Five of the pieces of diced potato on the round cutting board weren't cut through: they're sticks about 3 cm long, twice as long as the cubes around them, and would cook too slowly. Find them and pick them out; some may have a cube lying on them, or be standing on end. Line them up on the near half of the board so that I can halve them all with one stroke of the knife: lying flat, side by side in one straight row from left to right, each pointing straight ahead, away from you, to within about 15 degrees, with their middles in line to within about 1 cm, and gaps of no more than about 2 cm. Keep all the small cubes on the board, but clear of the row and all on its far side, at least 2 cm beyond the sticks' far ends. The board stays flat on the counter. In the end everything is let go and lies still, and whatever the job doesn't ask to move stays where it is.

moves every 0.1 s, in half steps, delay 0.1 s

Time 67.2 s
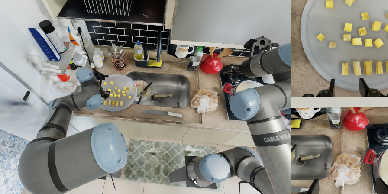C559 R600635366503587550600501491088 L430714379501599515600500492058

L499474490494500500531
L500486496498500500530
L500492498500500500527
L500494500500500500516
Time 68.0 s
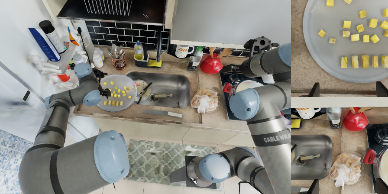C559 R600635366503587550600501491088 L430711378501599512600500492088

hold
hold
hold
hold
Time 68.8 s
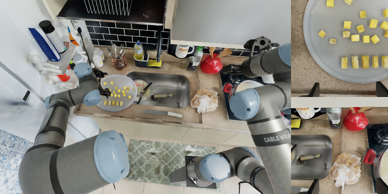C559 R600635366503587550600501491088 L430711378501599512600500492088

hold
hold
hold
hold
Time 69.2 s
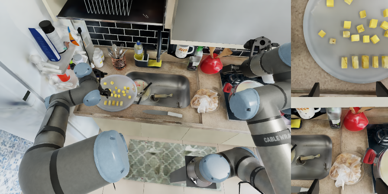C559 R600635366503587550600501491088 L430711378501599512600500492088

done
